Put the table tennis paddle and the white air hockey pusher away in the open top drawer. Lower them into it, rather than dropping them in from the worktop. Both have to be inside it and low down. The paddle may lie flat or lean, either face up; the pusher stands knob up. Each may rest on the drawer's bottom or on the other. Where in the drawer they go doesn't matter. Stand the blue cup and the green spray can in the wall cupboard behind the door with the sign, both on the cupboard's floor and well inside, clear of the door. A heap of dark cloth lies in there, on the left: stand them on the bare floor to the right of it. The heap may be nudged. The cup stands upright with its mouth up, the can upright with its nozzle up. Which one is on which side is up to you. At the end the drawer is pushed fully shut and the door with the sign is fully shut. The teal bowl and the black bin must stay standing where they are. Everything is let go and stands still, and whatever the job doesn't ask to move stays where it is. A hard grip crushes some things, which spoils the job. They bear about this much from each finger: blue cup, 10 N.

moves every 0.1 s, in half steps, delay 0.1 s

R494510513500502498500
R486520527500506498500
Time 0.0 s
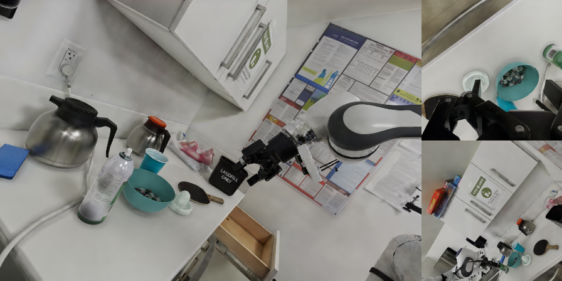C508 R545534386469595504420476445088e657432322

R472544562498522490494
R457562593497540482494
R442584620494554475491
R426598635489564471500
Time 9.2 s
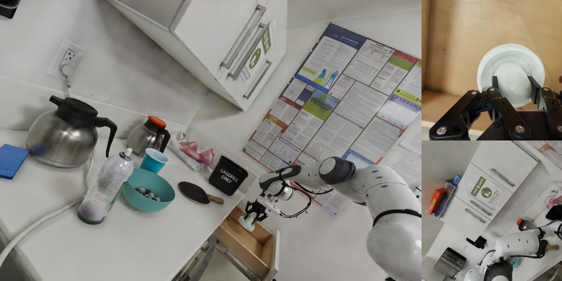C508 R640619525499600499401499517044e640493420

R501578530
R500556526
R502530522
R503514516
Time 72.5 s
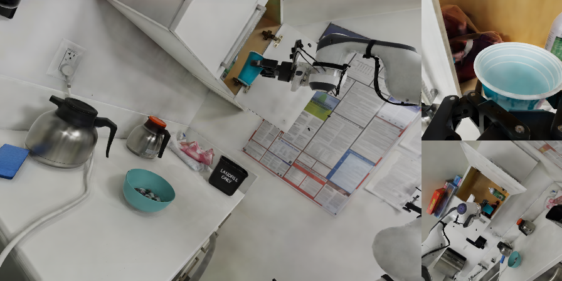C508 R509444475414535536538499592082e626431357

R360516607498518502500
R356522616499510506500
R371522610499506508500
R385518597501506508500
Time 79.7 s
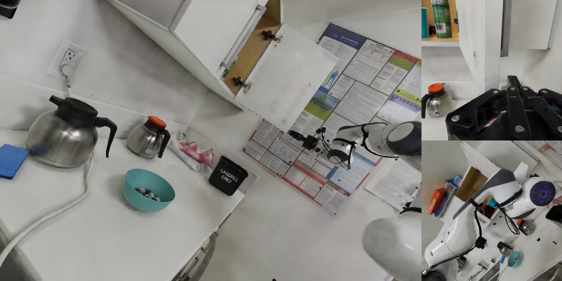C508 R605473533409507540540499591001e649445389

R495508515
R495506507
R498502500
R500500498
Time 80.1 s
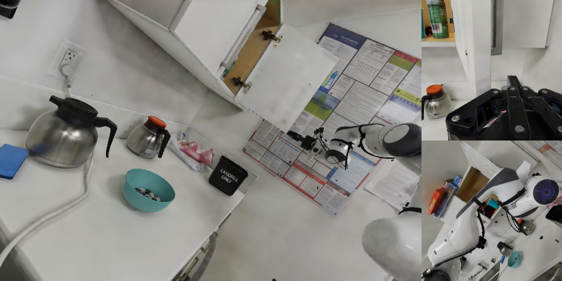C508 R604474535409507540540500591001e649446391

R499498496
R499500496
R499502496
R499502496
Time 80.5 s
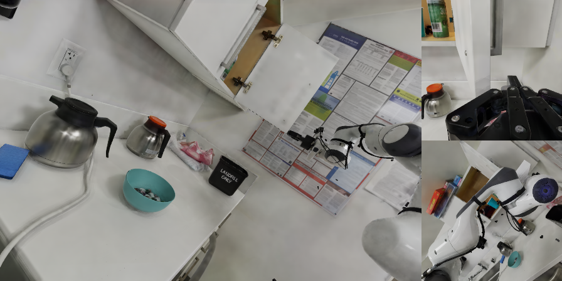C508 R604474535409507540540500592001e649446391

R499502496
R499500496
R499500496
R499500496
R499502480
R498502464
R495500438
R494496416502498502500
R485492381504494501500
R481490353504492501500
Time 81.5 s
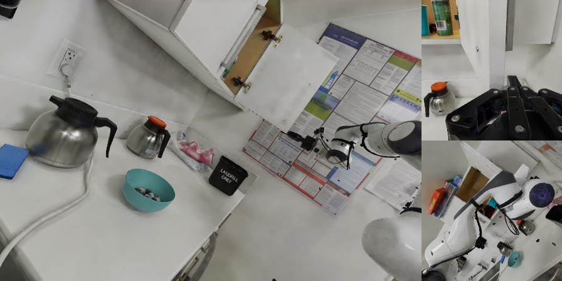C508 R603475528409509539540502592001e648442385

R466488327505490503500
R453488313505488505500
R437486310505488505500
R427486314507488505500
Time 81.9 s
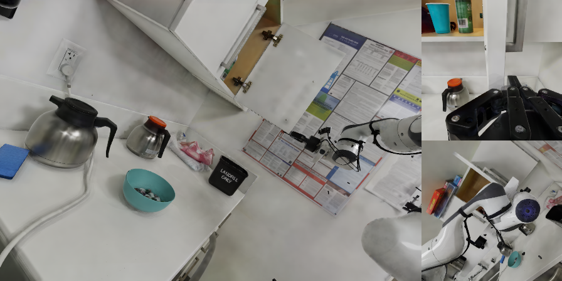C508 R597475508406510534534502594001e645434371

R416486322507490505500
R408486329507492505500
R395486341507496507500
R389488353507498507500
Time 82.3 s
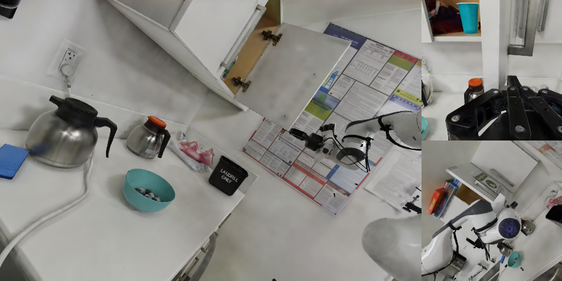C508 R583475485405510528529502596001e639429353

R382490368507500505500
R378492381507502503500
R372490396507502503500
R369490409507502503500
